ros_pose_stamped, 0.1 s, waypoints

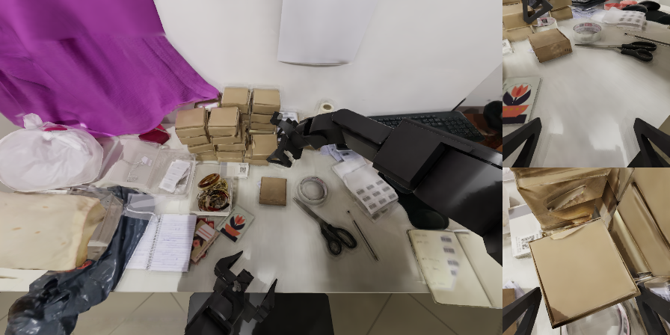R 637 -48 54, 23 64 -74, 94 -34 0, 98. L 287 16 43, 71 -56 -43, -62 -79 -1, 98. Base. Camera 219 22 624, 52 1 -86, 0 -100 -1
right_pose: {position: {x: 0.6371, y: -0.0476, z: 0.0537}, orientation: {x: -0.762, y: -0.537, z: -0.295, w: 0.209}}
right_gripper: {position: 0.0979}
left_pose: {position: {x: 0.2870, y: 0.0163, z: 0.0431}, orientation: {x: 0.798, y: -0.277, z: 0.507, w: 0.172}}
left_gripper: {position: 0.0984}
base: {forward: 0.0000, left: 0.0000, turn_left: 0.000}

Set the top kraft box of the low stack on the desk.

right_pose: {position: {x: 0.6364, y: -0.0475, z: 0.0542}, orientation: {x: -0.763, y: -0.535, z: -0.296, w: 0.208}}
right_gripper: {position: 0.0932}
left_pose: {position: {x: 0.2871, y: 0.0165, z: 0.0432}, orientation: {x: 0.797, y: -0.278, z: 0.507, w: 0.171}}
left_gripper: {position: 0.1000}
base: {forward: -0.0001, left: -0.0001, turn_left: 0.000}
